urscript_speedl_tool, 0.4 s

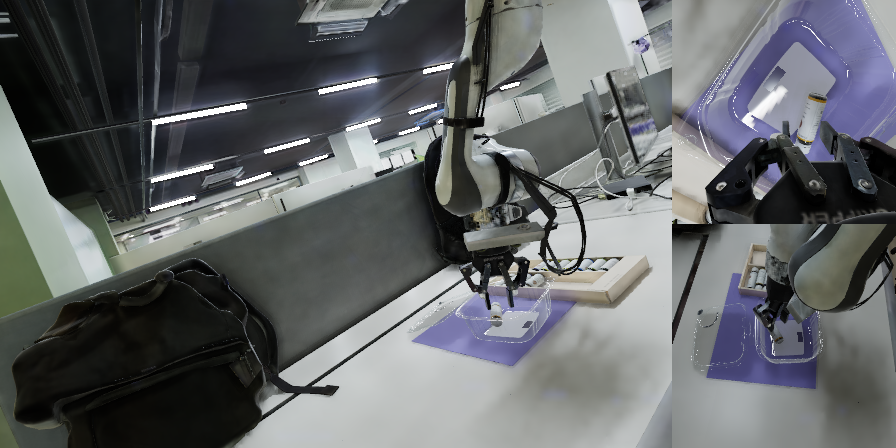R 252 323 729, -17 98 4, -96 -17 22, 37. Camera 362, -2 5 100, 93 37 0

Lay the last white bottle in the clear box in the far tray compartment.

speedl(in_tool([0.000, 0.000, 0.000, 0.00, 0.00, 0.00]), a=5)
rq_move(144)
